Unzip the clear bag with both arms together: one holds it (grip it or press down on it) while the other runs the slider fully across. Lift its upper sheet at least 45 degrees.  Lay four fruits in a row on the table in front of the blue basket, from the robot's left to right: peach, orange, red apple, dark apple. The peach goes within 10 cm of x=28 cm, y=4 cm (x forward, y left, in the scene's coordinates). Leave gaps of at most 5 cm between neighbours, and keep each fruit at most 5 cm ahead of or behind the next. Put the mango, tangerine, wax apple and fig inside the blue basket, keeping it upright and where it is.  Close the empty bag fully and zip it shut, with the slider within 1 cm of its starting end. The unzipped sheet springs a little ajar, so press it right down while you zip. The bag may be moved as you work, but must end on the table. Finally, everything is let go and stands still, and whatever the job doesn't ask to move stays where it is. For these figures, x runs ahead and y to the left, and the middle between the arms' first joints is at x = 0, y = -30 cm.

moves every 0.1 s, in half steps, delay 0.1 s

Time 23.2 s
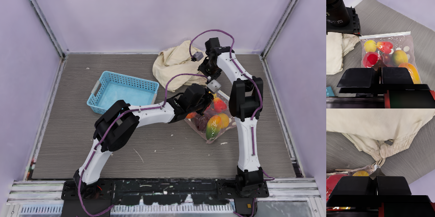C559 R563723425493594532570482569000 L554710385570546555561501421000

R498520500 L495512497
R499518498 L495512497
R500518498 L495512497
R500518498 L497512497
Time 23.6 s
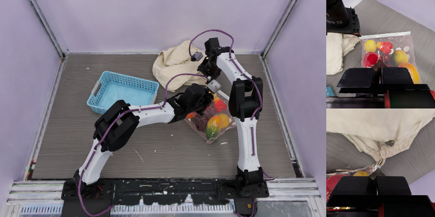C559 R562723425493594532570482569000 L554710385570546555561501421000

R500518498 L495512497
R500518498 L495512497
R500516498 L495512497
R500516498 L497512497
R501514496 L495512497
R501514496 L497512497
R500516498 L497512497
R500514498 L497512497
R500514498 L495512497
R501516496 L497512497
R501514496 L497512497
R506514493 L495512497
R511512488494500499500 L497512497
R519514480493500496500 L497512497
R528514472491502496500 L495512497
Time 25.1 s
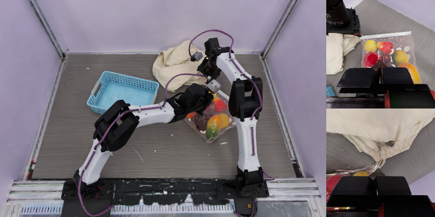C559 R562723425493594533570482569000 L553710386570546555561501421000

R539514458489502493500 L495514497
R553514445485504492500 L497512497
R565516428482504489500 L497514497
R579516414476506488500 L497514497
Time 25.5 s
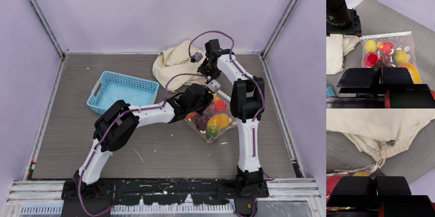C559 R563723425492593536568479570000 L553710386570546555561501421000

R592516403473508485500 L495512497
R597516400471510485500 L497512497
R598518397471510485500 L497512497
R598518397471510485500 L497512497
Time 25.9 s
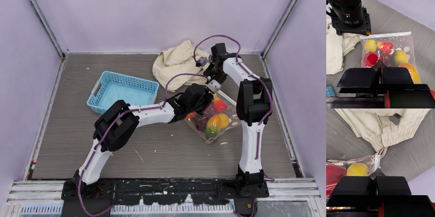C559 R571723416495594533568480571000 L553710386570546555561501421000

R597518398471510483500 L497512497
R597518400471510483500 L497512497
R597518400471510483500 L497512497
R597518400473508483500 L497512497
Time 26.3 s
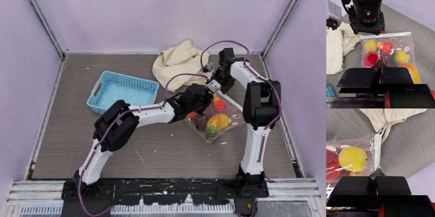C559 R579723407498596528568481570000 L553710386570546555561501421000

R599518401474508481500 L497512497
R599518401474508481500 L497512497
R595518406477508484500 L497512497
R595514408479508486500 L495514497
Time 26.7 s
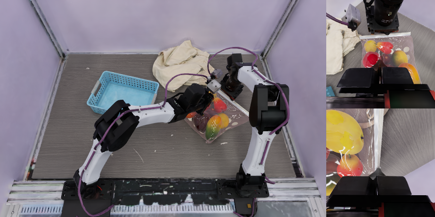C559 R588724397503597522568481571000 L554709385570546555561501421000

R592514413482506489500 L495514497
R581512423486506490500 L495514497
R571510437489504493500 L495516497
R552506457493502494500 L493520496495502505500
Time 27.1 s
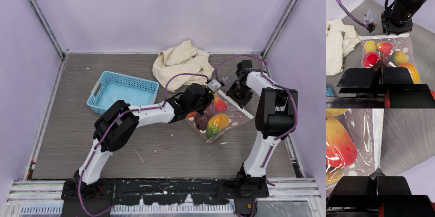C559 R598725387507598517569483570000 L554708386571544555561501421000

R543502467495502497500 L491522496494502507500
R535498474 L486524497494500507500
R535494474 L486528497494500507500
R533492473 L484530496494500509500
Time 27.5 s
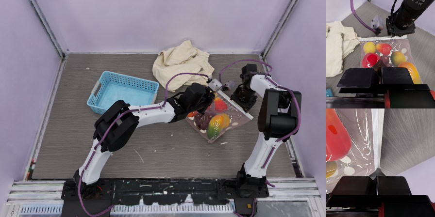C559 R602727384508599514569484571000 L555707385572543554560500420000

R533492475 L484530496494500509500
R531490477 L484530496494500509500
R530490479 L484530496494500509500
R527490482 L484530496494500509500
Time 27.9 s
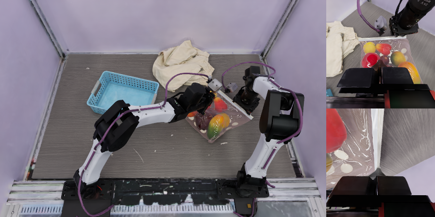C559 R604727381508599514569484571000 L555707385572543554560500420000

R522488487 L484530496494498509500
R517488490 L484530496496498509500
R516488492 L484532498496498509500
R516486492 L482532500496498509500
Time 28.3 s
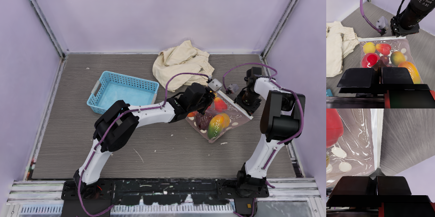C559 R605727380508599513568485571000 L555707385572543554560500420000

R516486492 L484532500496498509500
R516486492 L484530500496498509500
R516486492 L484530500496498509500
R516486492 L484532500496498509500
R516486492 L482532500496498509500
R516486492 L482530500496498509500
R516486492 L484530500496498509500
R516486492 L484530500496498509500
R516486492 L484530500496498509500
R512470493 L484528500496498509500
R508454494 L485524502496498509500
R504440493 L488514505496498509500
R500424494 L494506509496498509500
R496404501504506509530 L501492511497500505500
R494384507504508517530 L513476515
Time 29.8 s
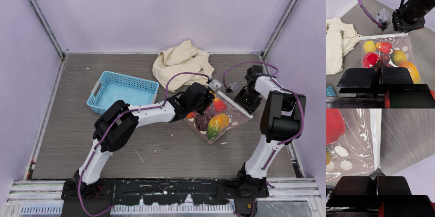C559 R604724381506599513568486572004 L553710384569550553561501420000

R491374510504510524525 L521462522
R481388526502512533500 L530446528506500491500
R471414534498512541500 L537430532507500487500
R469446525492512539500 L541424535510500484500
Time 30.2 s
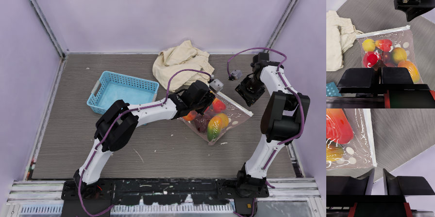C559 R602711389496598519570489571029 L553710384566556551560501420000

R457468522489512543500 L548406541513500481500
R447470522489512545500 L555386545516500475500
R453462525494512540500 L558378547519500474500
R447458530496514540500 L531366534522500468500
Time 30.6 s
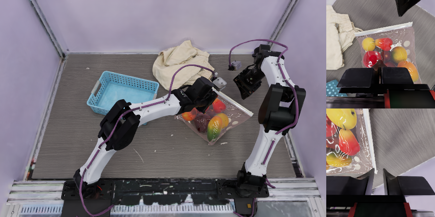C559 R596712399477596517572505569029 L554709385561563548560502420000

R440458526496512542500 L502358523523500465500
R439458528498512543500 L485356513526498463500
R455458514496510532500 L498346518527500459500
R468458494497508522500 L517350531529500460500
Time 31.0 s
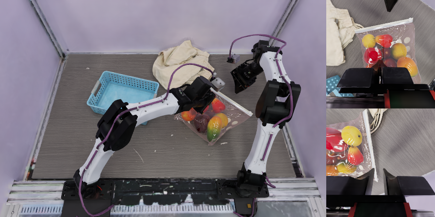C559 R590713405463591518573516567029 L548709382559566546560502420000

R481452485497508514500 L539358543529500458500
R487450485498506508500 L543368544529500458500
R490452483499506506500 L545366542529500458500
R492452484499504506500 L547366545531500456500
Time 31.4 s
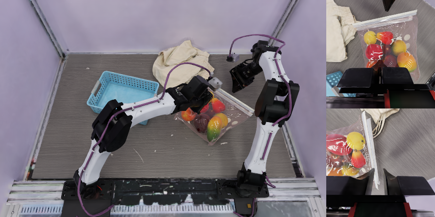C559 R588713405459589517573521565029 L546707381558567546561502421000

R493454486 L547366543531500458500
R479458509503504513500 L522364528529500458500
R463468532504506524500 L495372513528500462500
R451478548505506530500 L469396499522500468500
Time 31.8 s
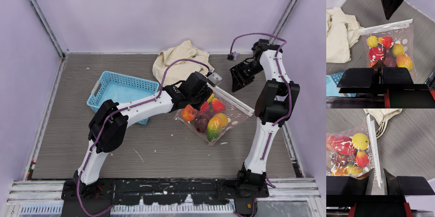C559 R586709405456588518573524564029 L546698382562561550562501421000

R442502558499504537500 L455424489518500476500
R438530557492504539500 L453444488515500479500
R439542553488504540500 L456460487515500483500
R438542544490504541500 L454460487515500483500
